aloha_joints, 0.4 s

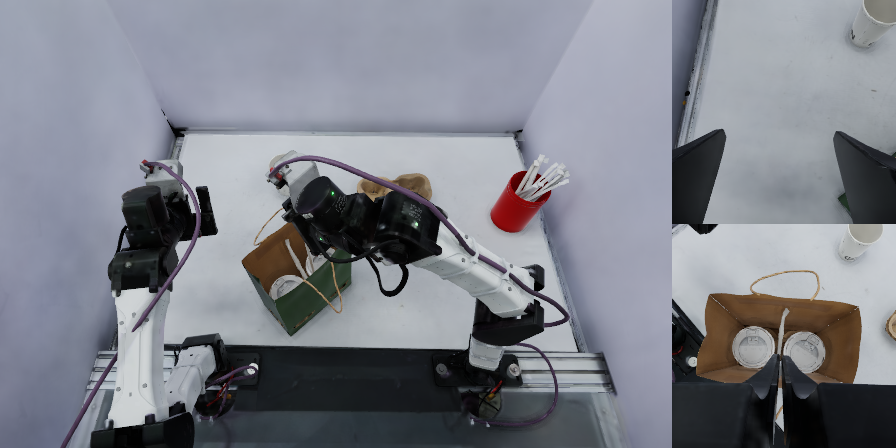R joints 74 104 135 -71 23 15, 170 82 382, 57 59 -57, 73 -68 3, 4. L joints 7 49 61 -43 1 0, 262 338 276, 86 10 -50, 12 -99 0, 91. Camera -177 19 965, 52 1 -86, 0 -100 -1
[0.121, 0.848, 1.061, -0.747, 0.016, -0.002, 0.99, 1.293, 1.807, 2.360, -1.238, 0.398, 0.270, 0.05]

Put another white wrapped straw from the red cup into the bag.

[0.121, 0.848, 1.061, -0.747, 0.016, -0.002, 1.00, 1.216, 1.972, 2.350, -1.275, 0.269, 0.300, 0.03]
